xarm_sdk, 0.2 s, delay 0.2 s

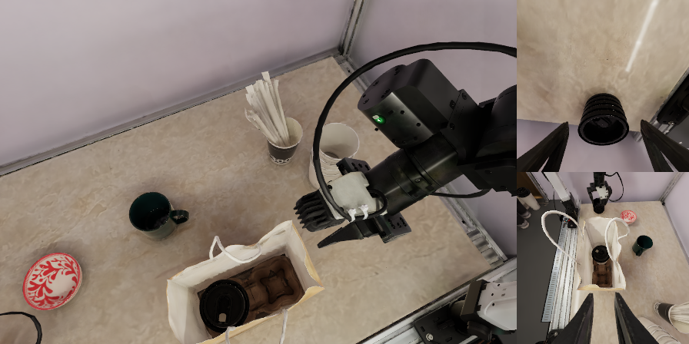R 225 -125 344, 0 70 -71, 100 -2 -1, 29. L 215 431 102, -3 0 -100, -97 -24 3, 94. Camera 153 -1 762, 39 -18 -90, -42 -91 0
right.set_servo_cartesian([224.9, -125.2, 344.2, -179.2, -44.7, 88.6])
right.set_gripper_position(260)
left.set_servo_cartesian([215.3, 431.4, 102.0, 178.5, 0.6, -76.2])
left.set_gripper_position(845)

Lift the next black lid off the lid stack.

right.set_servo_cartesian([224.8, -125.2, 344.2, -179.2, -44.7, 88.5])
right.set_gripper_position(252)
left.set_servo_cartesian([213.4, 438.7, 80.7, 178.7, 0.4, -76.1])
left.set_gripper_position(846)
